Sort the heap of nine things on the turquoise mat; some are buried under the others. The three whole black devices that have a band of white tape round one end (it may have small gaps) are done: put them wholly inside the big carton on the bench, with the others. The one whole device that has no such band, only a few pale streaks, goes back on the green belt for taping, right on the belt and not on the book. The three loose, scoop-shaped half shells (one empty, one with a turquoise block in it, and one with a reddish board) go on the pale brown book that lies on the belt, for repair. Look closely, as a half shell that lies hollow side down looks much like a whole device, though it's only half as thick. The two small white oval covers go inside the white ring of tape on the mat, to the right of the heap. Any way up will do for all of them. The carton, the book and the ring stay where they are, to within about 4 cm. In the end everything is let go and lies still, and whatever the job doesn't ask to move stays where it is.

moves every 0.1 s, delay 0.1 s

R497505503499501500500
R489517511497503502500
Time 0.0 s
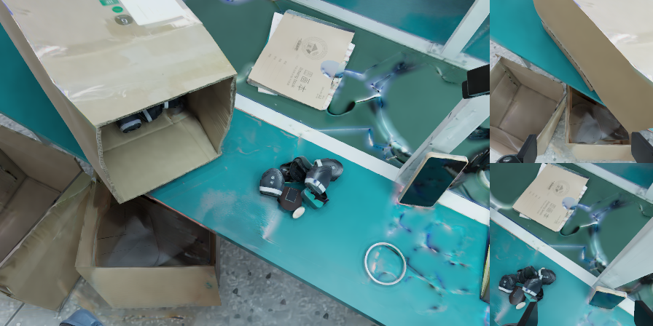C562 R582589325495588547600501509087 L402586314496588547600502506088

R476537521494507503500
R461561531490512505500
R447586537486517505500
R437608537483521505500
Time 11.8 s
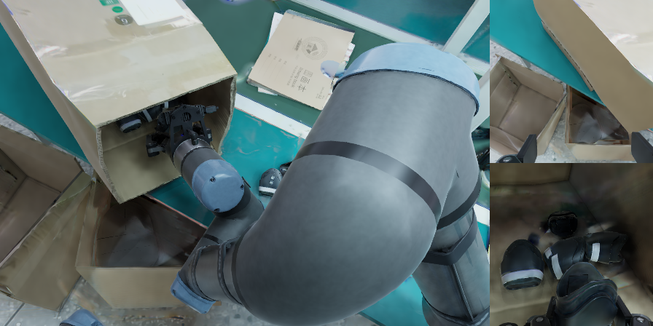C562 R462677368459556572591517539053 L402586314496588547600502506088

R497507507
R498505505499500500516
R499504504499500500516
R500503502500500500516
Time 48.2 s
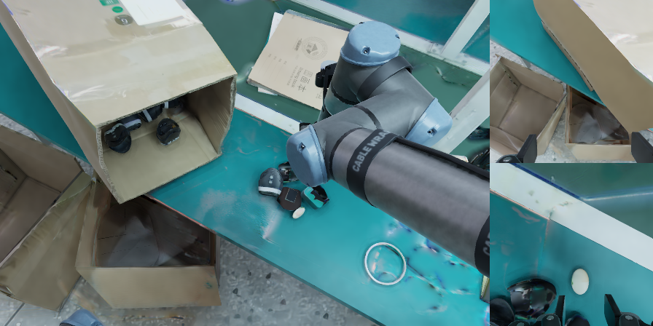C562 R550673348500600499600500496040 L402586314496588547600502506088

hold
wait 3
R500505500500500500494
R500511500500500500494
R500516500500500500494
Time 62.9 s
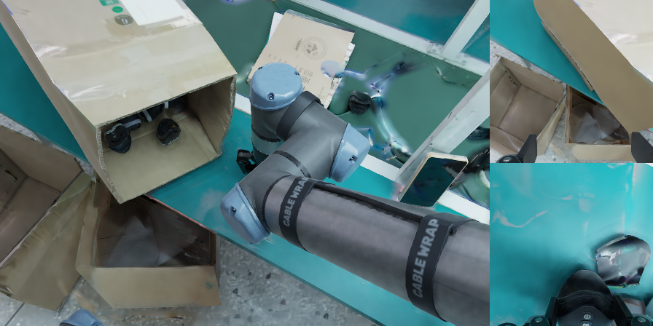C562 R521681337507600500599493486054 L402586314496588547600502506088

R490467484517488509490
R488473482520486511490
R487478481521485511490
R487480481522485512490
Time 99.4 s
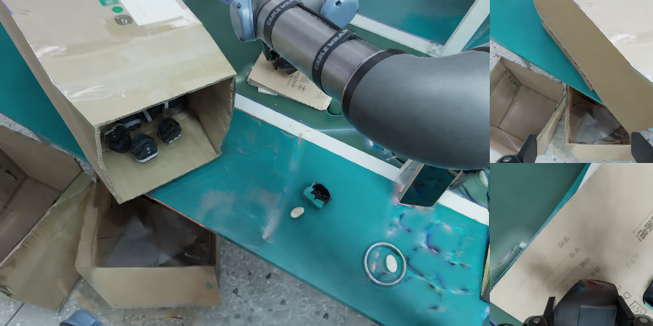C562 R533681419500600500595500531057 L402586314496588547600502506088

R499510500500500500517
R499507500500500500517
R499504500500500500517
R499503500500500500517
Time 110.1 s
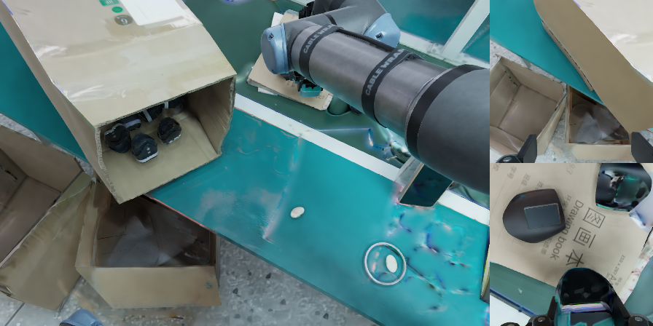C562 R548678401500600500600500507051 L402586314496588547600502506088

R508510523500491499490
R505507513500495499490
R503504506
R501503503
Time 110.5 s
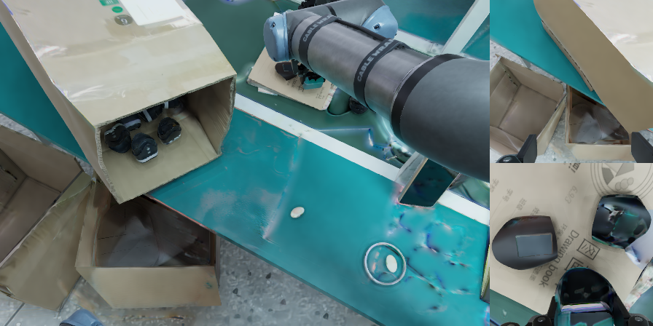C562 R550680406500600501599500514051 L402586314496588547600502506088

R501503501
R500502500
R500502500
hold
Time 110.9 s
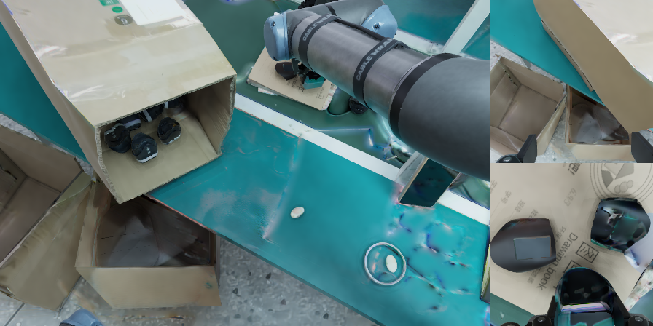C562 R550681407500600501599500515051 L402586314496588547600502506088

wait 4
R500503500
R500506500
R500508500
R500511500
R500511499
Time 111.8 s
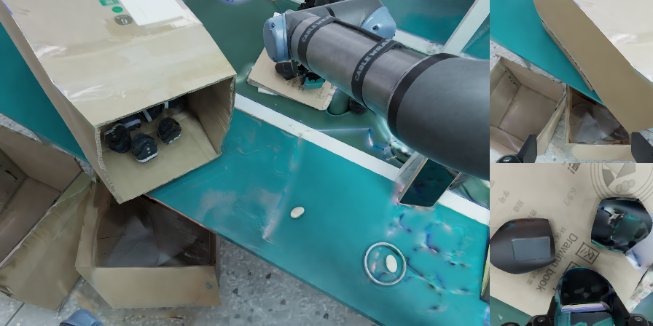C562 R550682407500600500599500515051 L402586314496588547600502506088

R500510499
R500507499500500500514
R500505500500500500514
R500503500500500500514
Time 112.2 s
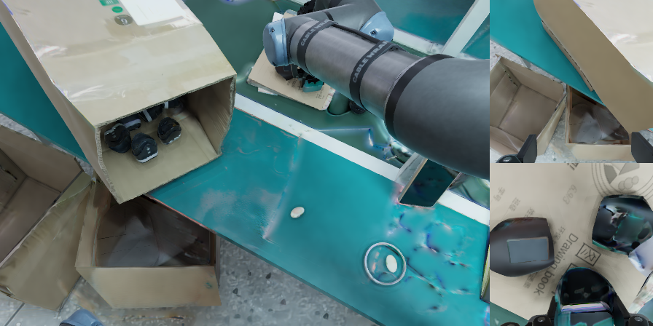C562 R550684407500600500599500515051 L402586314496588547600502506088

R500502500500500500514
R500501500500500500513
hold
R500490500
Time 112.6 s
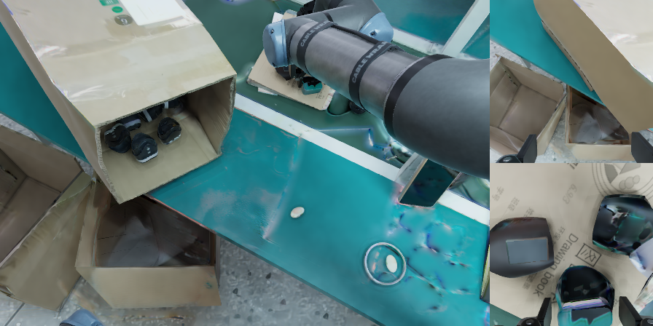C562 R550685407500600500599500515065 L402586314496588547600502506088

R500480500
R500469499500500500471
R500460500500500501471
R500466500500500501471
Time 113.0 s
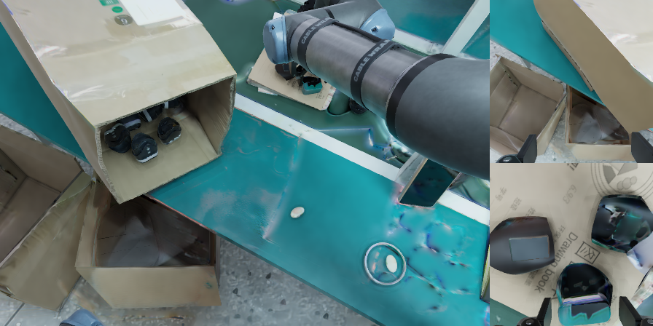C562 R550682407501600500599499515065 L402586314496588547600502506088

R500475500
R500484501500500500484
R500490501
R500494501
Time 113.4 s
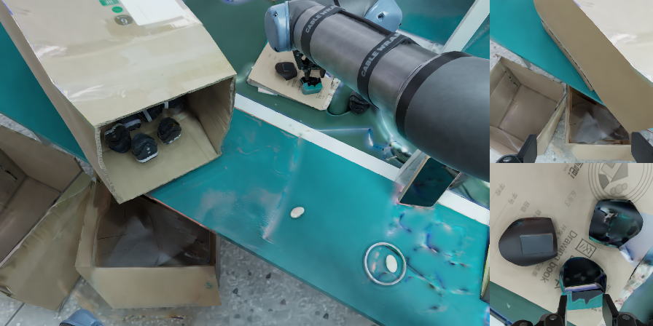C562 R550676406500600500599500515036 L402586314496588547600502506088

R500496501
R500498500
hold
hold
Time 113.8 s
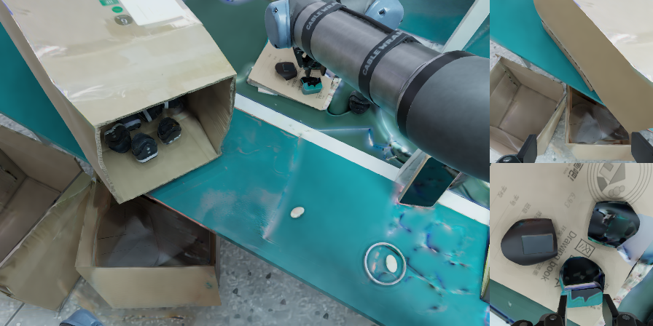C562 R550674407500600500599500515036 L402586314496588547600502506088

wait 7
R499500499
R496499494500502500500
R491499487500505500500
R486498478500509500500
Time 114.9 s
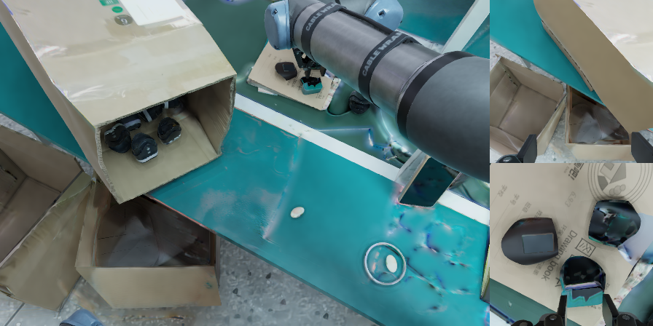C562 R550675406500600500599500514036 L402586314496588547600502506088

R480496468500514501500
R476496458500517500500
R473497449500521500500
R471497440500524500500
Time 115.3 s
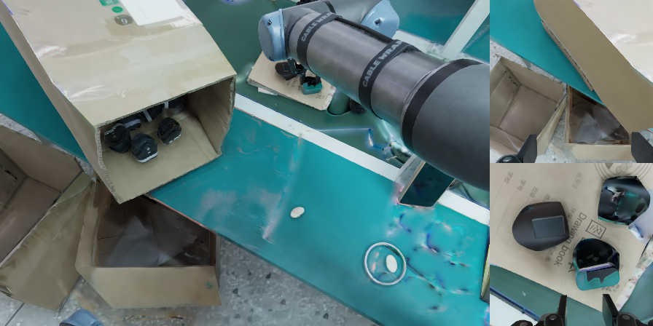C562 R544674398500600499600500502036 L402586314496588547600502506088

R471498432501527500500
R472500424501529500500
R474501418501531500500
R477503414500532500500
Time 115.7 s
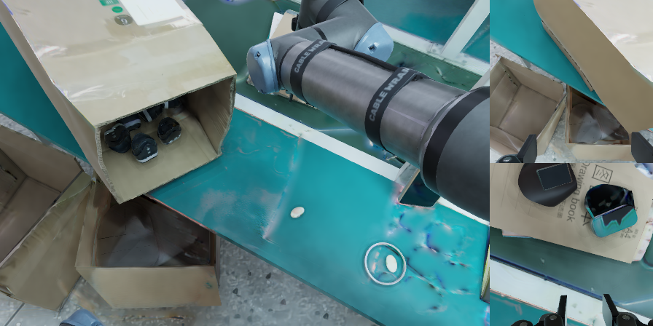C562 R538674384500600500598500483036 L402586314496588547600502506088

R482505411500533500500
R486507410500533500500
R491509409500533500500
R496511411500533500500
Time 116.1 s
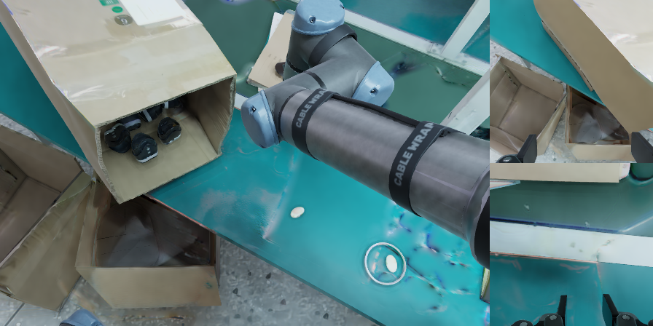C562 R532675363500600500590499457036 L402586314496588547600502506088

R501512414500532500500
R505513418501530500500
R508514424501528500500
R510514432501526500500
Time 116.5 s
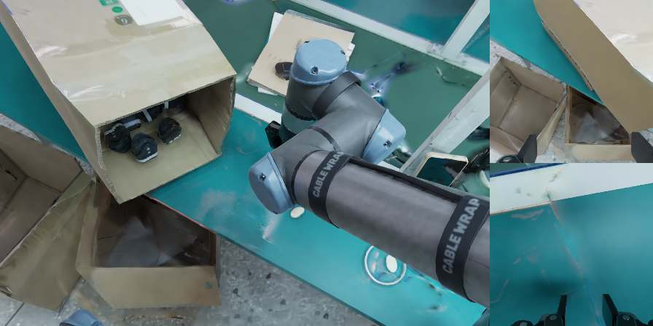C562 R531678342500600500576499434036 L402586314496588547600502506088

R511513440500523500500
R511512450500520501500
R510510460500516501500
R507507471500511501500
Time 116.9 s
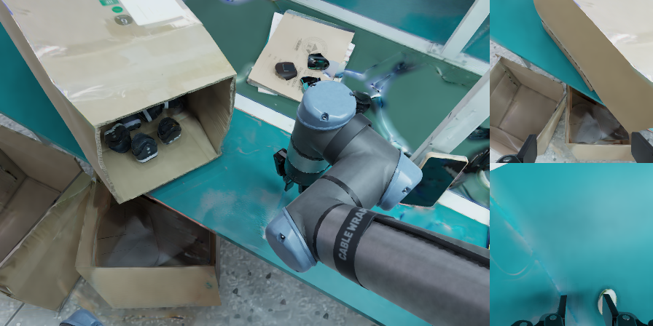C562 R534681327500600500561500421036 L402586314496588547600502506088

R505504482500507500500
R503502490500504500500
R501501495
R500500498
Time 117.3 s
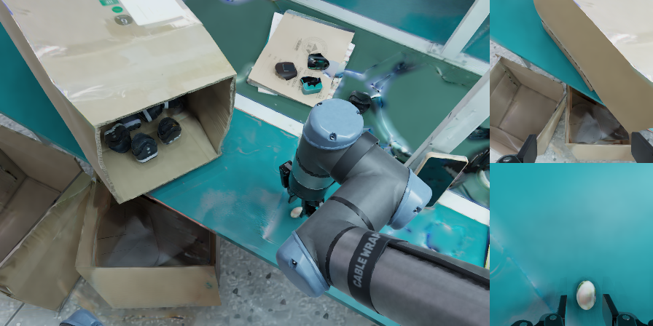C562 R535683321500600500555500416036 L402586314496588547600502506088

hold
hold
hold
hold
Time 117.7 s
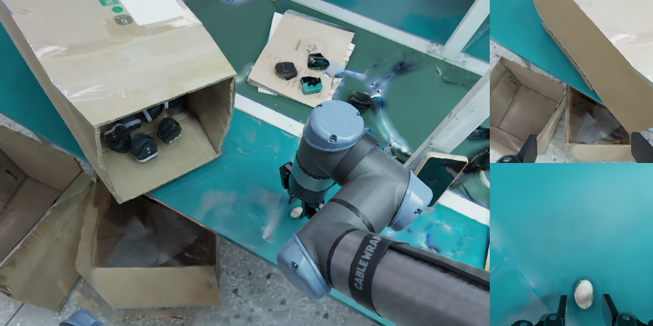C562 R535683321500600500554500416036 L402586314496588547600502506088

R500505500
R501510499500502500500
R501513499
R501516499
R501515499
R501513499
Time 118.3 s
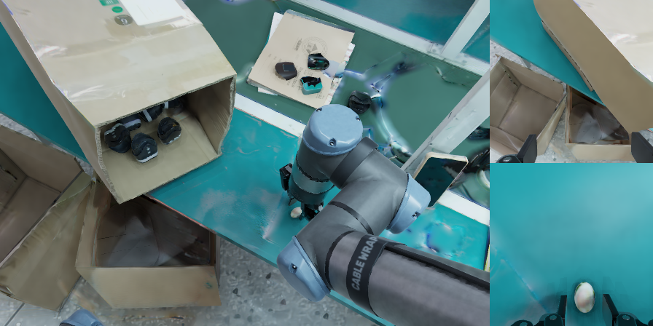C562 R535686320500600500553500415036 L402586314496588547600502506088

R500510499
R500506499
R500504500500500500464
R501503500500500500464
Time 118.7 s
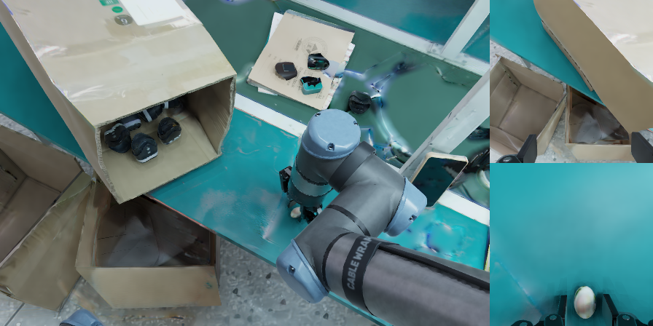C562 R535688320500600500553500415036 L402586314496588547600502506088

R501502500500500500464
hold
R501501500500500500476
R501500500500500500481
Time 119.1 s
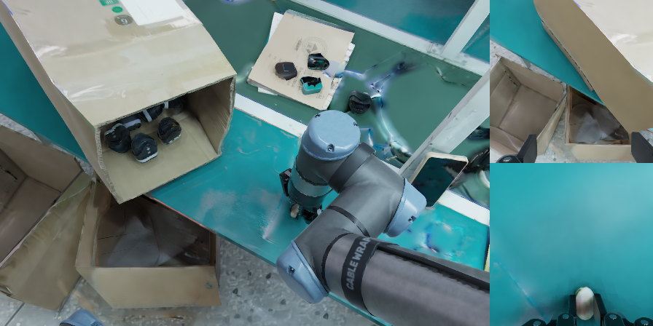C562 R535688320500600500553500415019 L402586314496588547600502506088

R501500500500500500481
R501500500500500500481
R501488500
R500476500
R500464500
R499455501
R499463500
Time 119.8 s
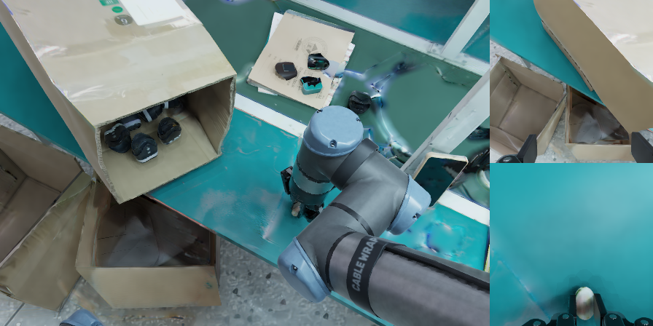C562 R535683320500600500553500415019 L402586314496588547600502506088

R499473500
R499484500
R499491500
R499495500
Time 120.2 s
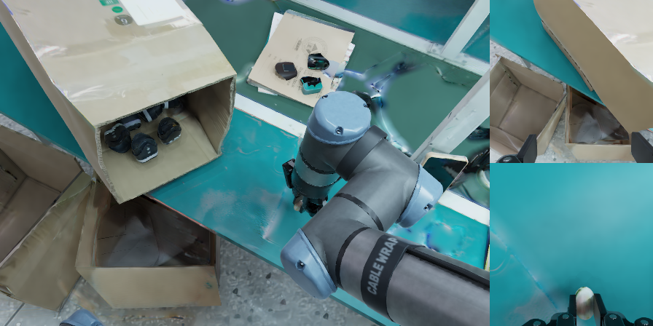C562 R535677320500600500553500415019 L402586314496588547600502506088

R499497500
hold
hold
hold
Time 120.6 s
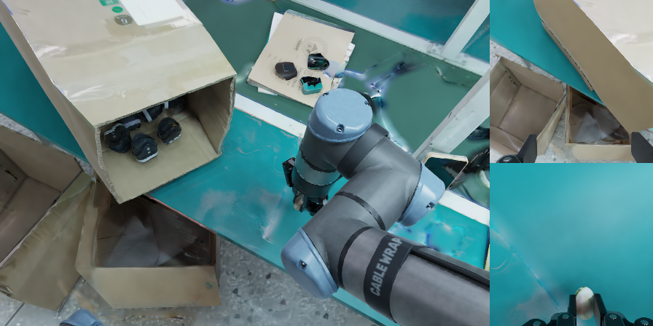C562 R535676320500600500553500415019 L402586314496588547600502506088

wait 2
R504501499500499500490
R514501494500495500490
R530501486500490499490
R546500478500484499490
R561501469500478499490
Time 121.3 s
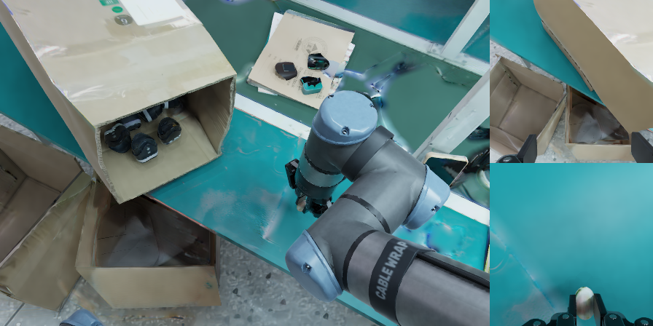C562 R538676319500600500556501417019 L402586314496588547600502506088

R572504460500473500490
R578508453500470500490
R579513449500469500490
R575516447499469500490
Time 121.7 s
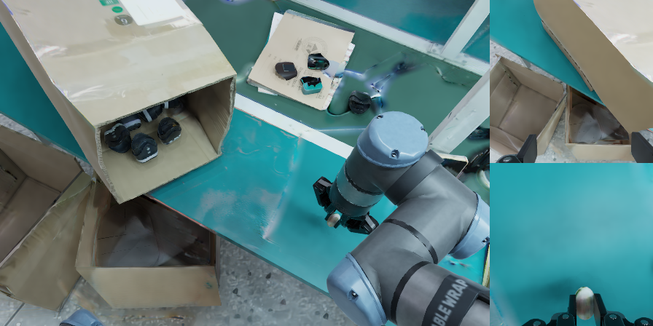C562 R553676310500600501572501430019 L402586314496588547600502506088

R567518450499471500490
R556518456499475500490
R541515466500481500490
R527511477500488500490
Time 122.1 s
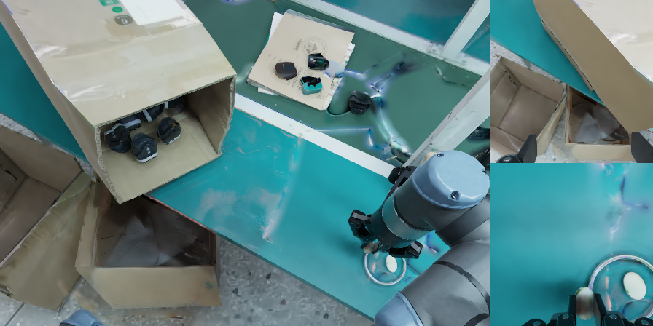C562 R569680298500600500586500450019 L402586314496588547600502506088

R516507486500493500490
R508504492500497500490
R504502496
R502501497
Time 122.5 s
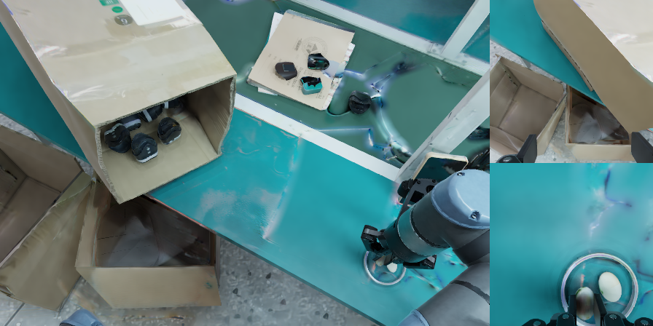C562 R574682294499600500590501457019 L402586314496588547600502506088

R502501498
R501501499
hold
hold
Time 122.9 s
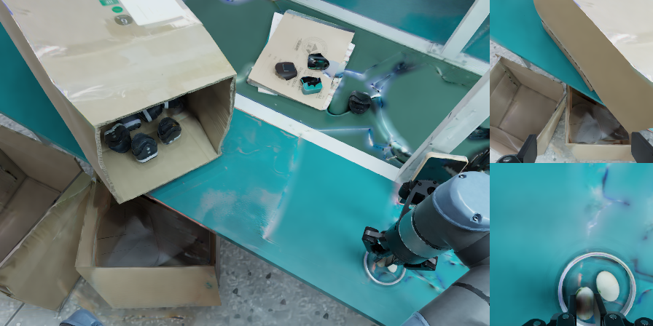C562 R575683293500600500590500457019 L402586314496588547600502506088

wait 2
R500501500
R500502500
R500504500
R500504500
R500504500
R500504500
R500504500
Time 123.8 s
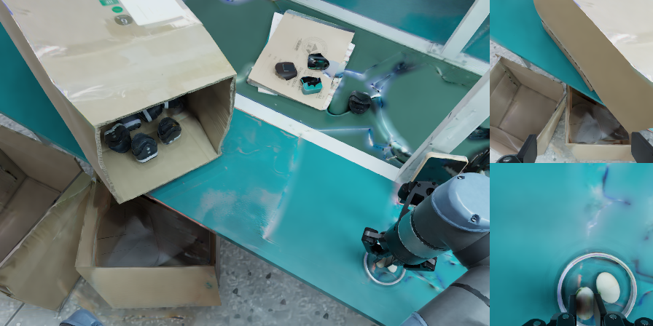C562 R575683293500600500590500457019 L402586314496588547600502506088

R500504500
R500504500
R500504500
R500504500
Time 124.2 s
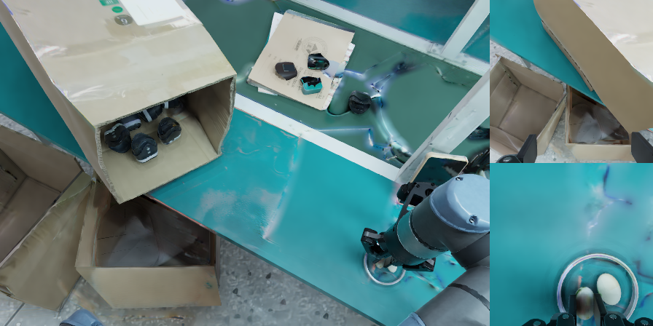C562 R574684293500600500590500457019 L402586314496588547600502506088

R500504500
R500504500
R500504500
R500504500
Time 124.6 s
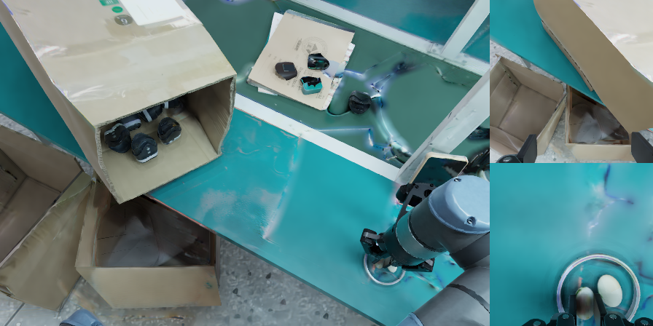C562 R574685293500600500590500457019 L402586314496588547600502506088

R500503500
hold
hold
hold
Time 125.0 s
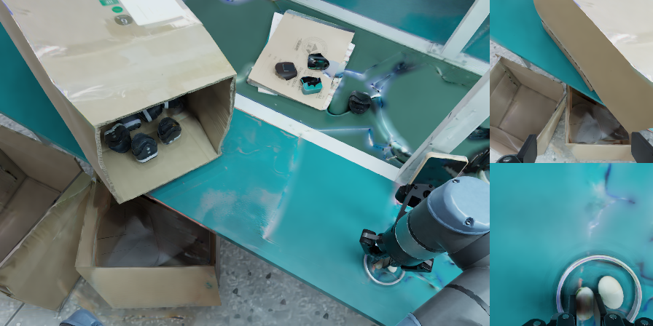C562 R574686293500600500590500457019 L402586314496588547600502506088

hold
R500499500500500500514
R500499500500500500513
R500499500500500500513
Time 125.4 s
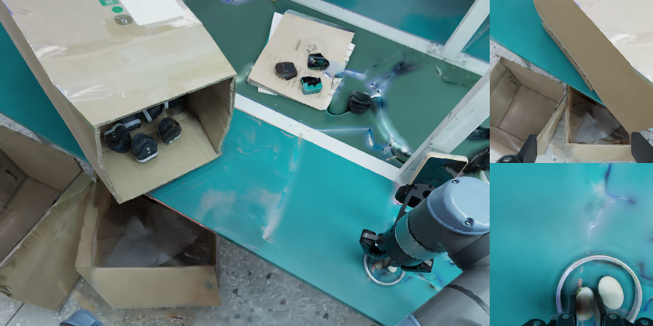C562 R574686293500600500590501457019 L402586314496588547600502506088

R500499500500500500513
R500499500500500500509
hold
R500487501500500500528
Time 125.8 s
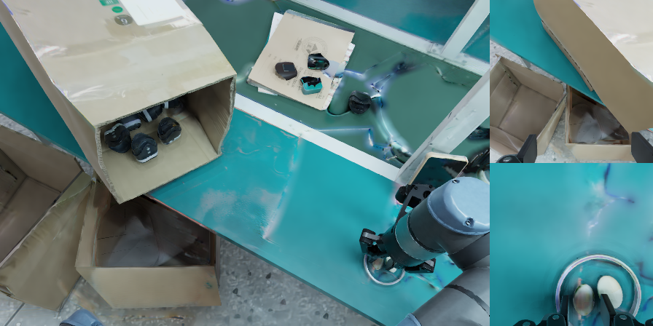C562 R575686293500600500590500457033 L402586314496588547600502506088

R500475500500500500528
R500454500500500500528
R500436500500500500528
R500422500500500500515
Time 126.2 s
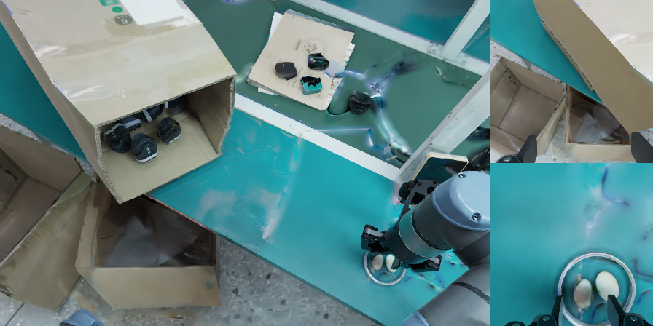C562 R575681293500600500590500457052 L402586314496588547600502506088

R500413499
R501419499
R501428498
R501449498
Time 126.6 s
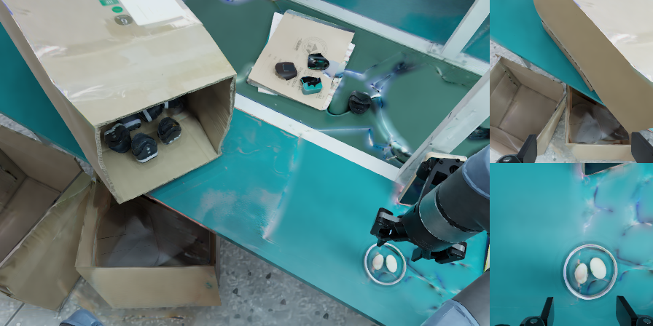C562 R574662294500600500590500457060 L402586314496588547600502506088

R501468499
R500482499
R500492500
R500496500
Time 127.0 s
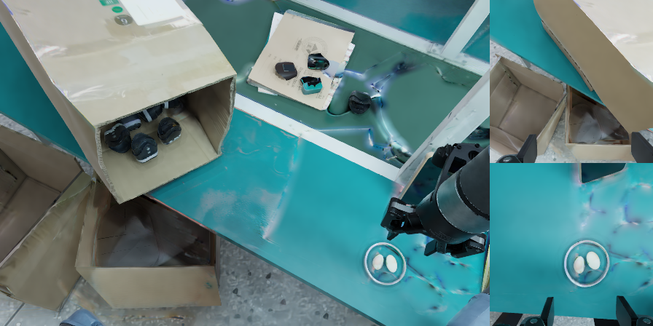C562 R575652293500600500590500457060 L402586314496588547600502506088

hold
hold
hold
hold
